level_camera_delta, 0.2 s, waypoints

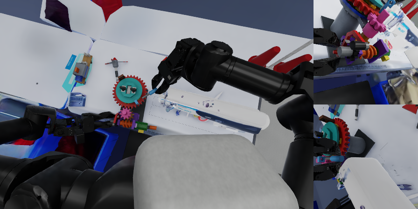R -5 648 201, -41 88 -25, 53 0 -85, 16. L -216 802 90, 83 52 20, -13 53 -84, 22. Camera 863, 0 98 20, 100 0 0

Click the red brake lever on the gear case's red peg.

R500500500500500500484 L503500499500500500487
